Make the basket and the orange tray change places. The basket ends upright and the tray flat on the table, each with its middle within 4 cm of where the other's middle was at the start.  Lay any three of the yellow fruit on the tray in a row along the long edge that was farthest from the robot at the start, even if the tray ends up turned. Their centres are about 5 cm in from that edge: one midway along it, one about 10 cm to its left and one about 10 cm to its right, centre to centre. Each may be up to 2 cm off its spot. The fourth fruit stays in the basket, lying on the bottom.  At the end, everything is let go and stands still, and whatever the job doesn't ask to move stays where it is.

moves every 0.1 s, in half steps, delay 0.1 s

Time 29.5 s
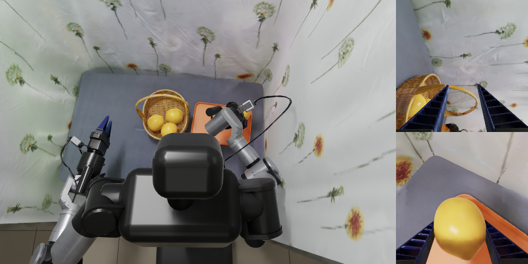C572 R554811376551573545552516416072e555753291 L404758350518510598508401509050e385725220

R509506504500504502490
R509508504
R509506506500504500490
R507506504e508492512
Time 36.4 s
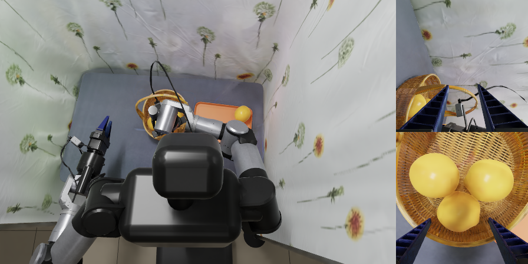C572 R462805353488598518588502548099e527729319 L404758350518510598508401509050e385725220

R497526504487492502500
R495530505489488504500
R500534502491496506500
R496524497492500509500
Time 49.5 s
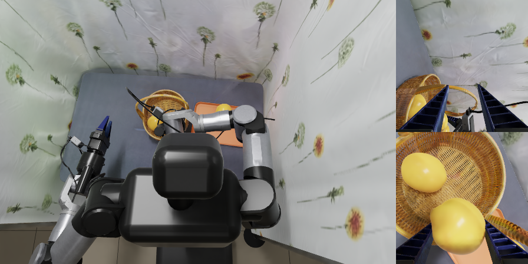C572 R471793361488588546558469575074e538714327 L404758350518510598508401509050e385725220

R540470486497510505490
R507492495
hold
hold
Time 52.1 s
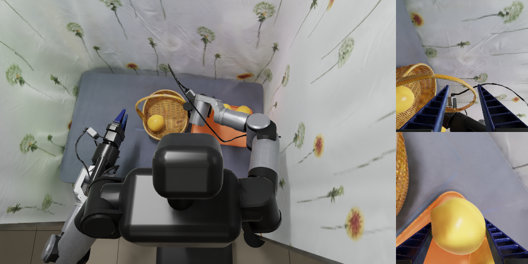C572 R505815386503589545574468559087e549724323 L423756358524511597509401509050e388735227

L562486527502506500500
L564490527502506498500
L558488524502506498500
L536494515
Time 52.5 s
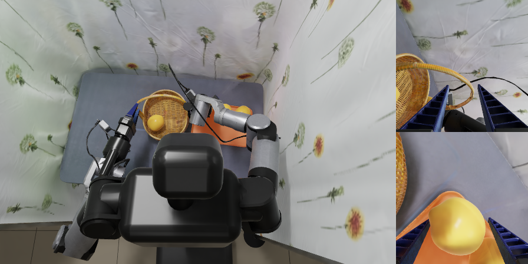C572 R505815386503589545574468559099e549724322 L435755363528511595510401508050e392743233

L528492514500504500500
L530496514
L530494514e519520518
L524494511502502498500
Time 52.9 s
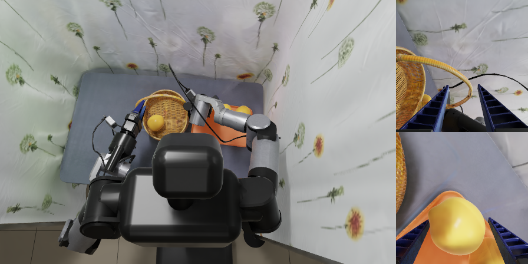C572 R505815386503589545575468558099e549724322 L441754366530511595510401508050e394747238

L521496508
L515498507
L513500507500502500500
L511500506
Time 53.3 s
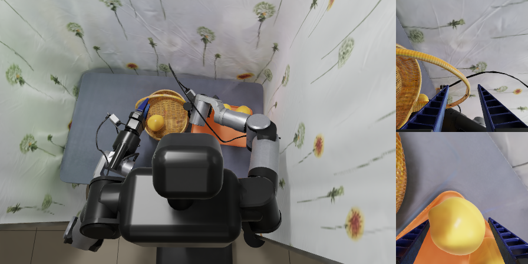C572 R505815386503589545575468558099e549724322 L445753368531510595509401507050e396749240

L511500506
L511500506
L509500504
L505500503
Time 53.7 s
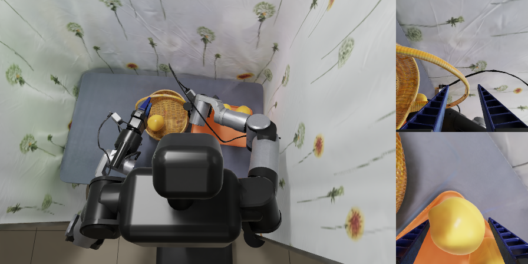C572 R505815386503589545575468558099e549724322 L447753369531510594509401507050e397750241

hold
hold
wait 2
R500474490498504502500
R498448479497508504500
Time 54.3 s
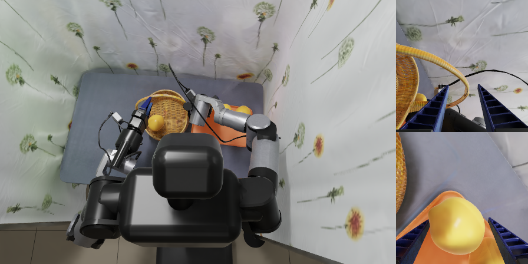C572 R505814385503589545575468558099e550724322 L448753369531510594509401507050e398751242

R499438475498518510500
R500444469498526512500
R508454469504530511500 L524498511500504500500
R513462468509530508500 L549496522500506500500
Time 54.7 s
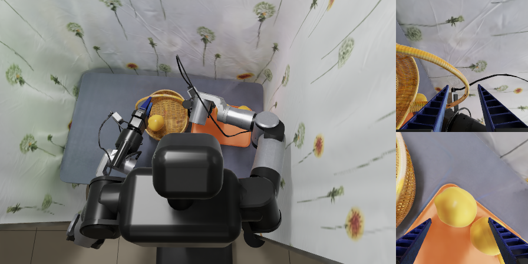C572 R506803380505590543585474545099e555720323 L449753369532510594510401507050e398751243

R522472462514528503500 L549494530
R524474462518528500500 L540496537500504500500
R526482462519524496500e511522484 L526500534
R525488468517518495500e507522487 L515500526
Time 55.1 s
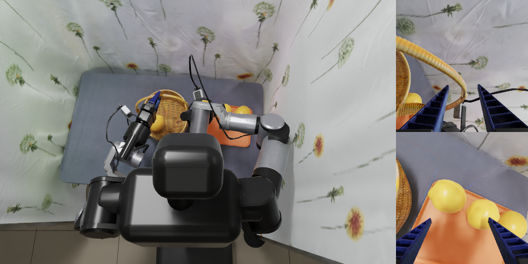C572 R511796374515584552594471520099e559721322 L457752376535510593510401507050e402755251

R511498476509508498500 L507502514
R502502488 L503500505500500500460
R501502494 L500500502500500500460
R501502496 L500500500500500500464
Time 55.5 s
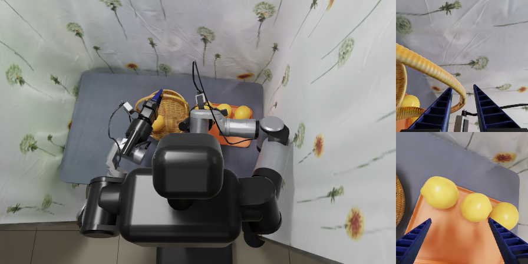C572 R513794371519580556594469513099e559724320 L459752378535510593510401507026e403756254

R501504496 L500500500500500500484
R503504496 L500498500500500500492
R503504496 L500498500500500500492
L500498500500500500492
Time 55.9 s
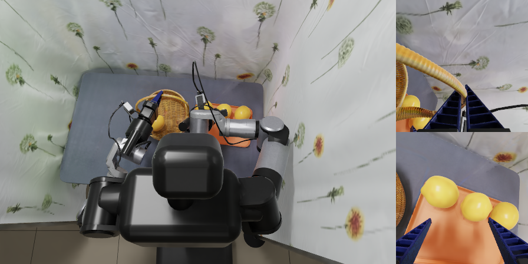C572 R513795370519580556594469513099e559724320 L459753378535510593510401507009e403756255

L500486500
L500478500
L500476500
Re498484510 L500478502
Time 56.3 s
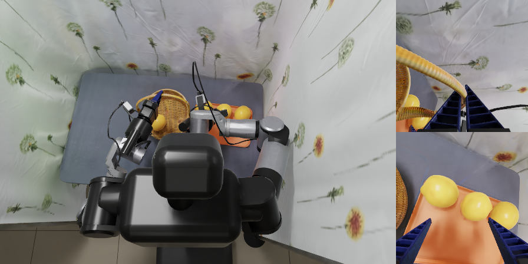C572 R513795370519580556594468513099e559724320 L459751378535511593511401508009e403756255

Re498482510 L500480502
R499496504 L500478502
L500482500
L500482500
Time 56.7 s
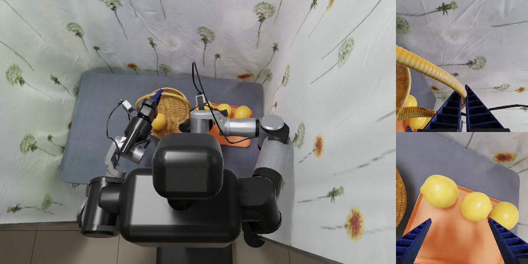C572 R513795370519580556594468513099e559722321 L459748378535511593511401508009e403756256

L500482502
Re498482510 L500484502
Re498482510 L498490502
R504498503 L498494500
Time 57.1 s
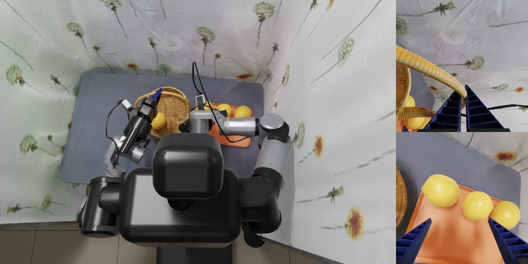C572 R513795370519581556594469513099e559721322 L459746378535511593511401508009e402756257

L500494500e507502497
L500494500
L498494502
hold
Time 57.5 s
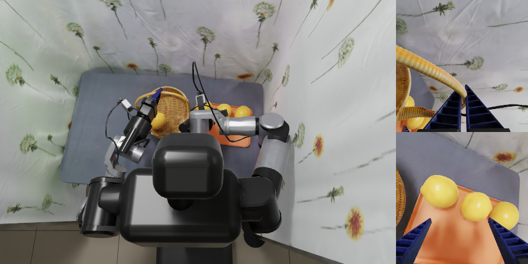C572 R513795370519580556594468513099e559720322 L459746378535511593510401508009e403756257

hold
hold
hold
hold
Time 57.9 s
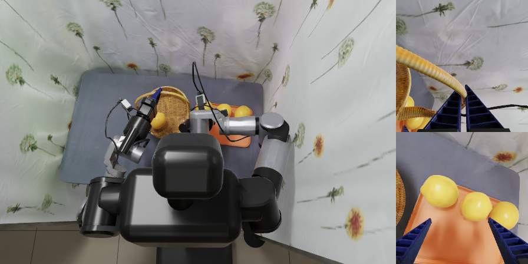C572 R513795370519580556594468513099e559720322 L459746378535511593510401507009e403756257

L491500513
L483500523
L465502540499498504493
L459502551
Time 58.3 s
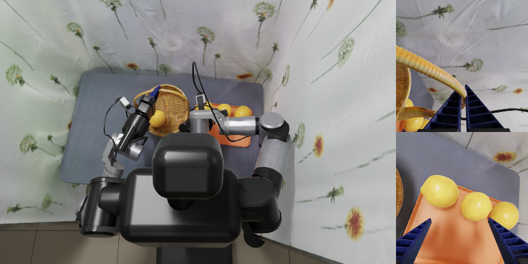C572 R513795370519580556594468513099e559720322 L456745382535511593510401507009e400755260

L454502556501500506493
L457504551
L465504540
L474508529500498502493
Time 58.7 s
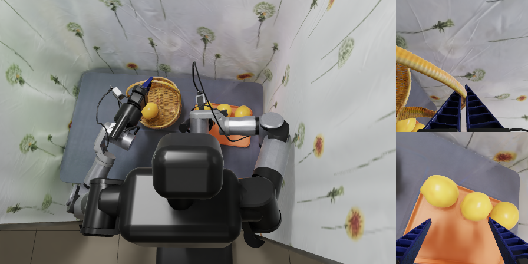C572 R513795370519580556594468513099e559720322 L448746392535511593513401507009e393751268

L478512526
L479512522498500502493
L489508512
L495512505
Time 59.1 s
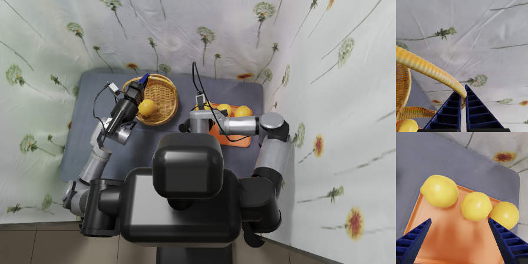C572 R513795370519580556594468513099e559720322 L444747396535512593514401508009e390749272

L497516504
L497520504
L498520502e509508496
L498518502
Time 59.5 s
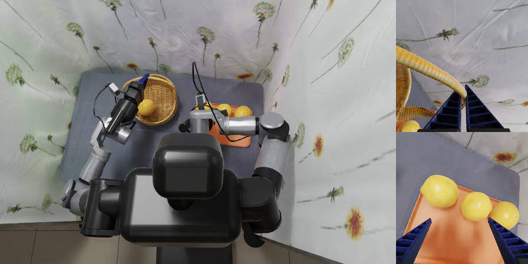C572 R513795370519580556594468513099e559720322 L444749397535512593514401508009e390749272

L493518503
L496512501
L498510500500500502538
L500506500500500502538
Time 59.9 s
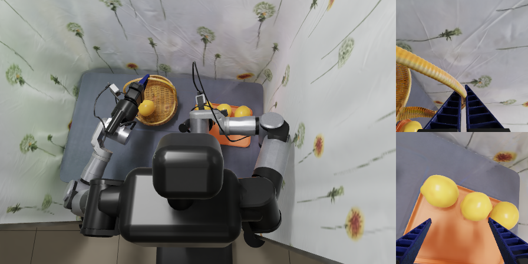C572 R513795370519580556594468513099e559720322 L444751397535512593514401507018e391750272

L498506500500498502527
L498508500498498502508
L498508500
L498506500
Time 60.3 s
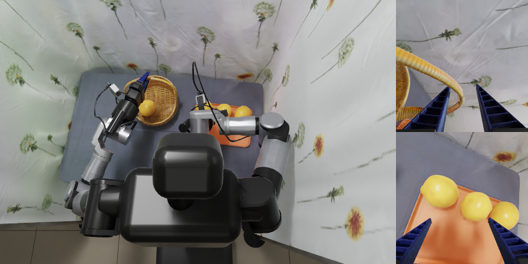C572 R513795370519580556594468513099e559720322 L444752397534512593515401507045e392750272

L498504500
L498504500
hold
hold
hold
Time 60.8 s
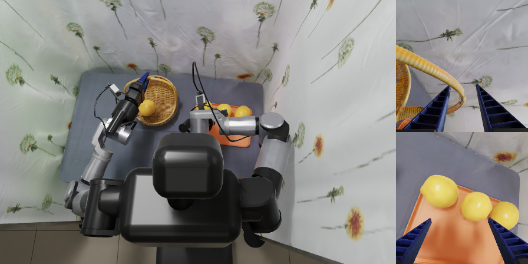C572 R513795370519580556594468513099e559720322 L444752397534513593515401508045e391750271

L489494473
L483486452
L483484452
L482468445
L477454434
